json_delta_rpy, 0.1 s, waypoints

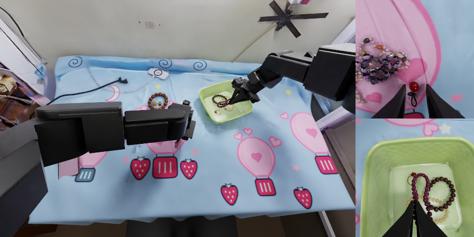R 603 -202 58, -13 57 -81, 97 26 2, 4. L 466 16 22, 1 0 -100, -27 -96 0, 29. Base. Camera 220 25 599, 49 0 -87, 0 -100 0

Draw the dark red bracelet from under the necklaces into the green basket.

{"right": {"position": {"x": -0.9, "y": 0.5, "z": -8.8}, "rotation": {"roll": -0.1, "pitch": 0.1, "yaw": 0.0}, "grip": 0.00}, "left": {"position": {"x": -0.8, "y": -0.5, "z": -4.8}, "rotation": {"roll": -0.1, "pitch": 0.3, "yaw": -0.2}, "grip": 0.30}, "base": {"forward": -0.1, "left": 0.0, "turn_left": 0.0}}
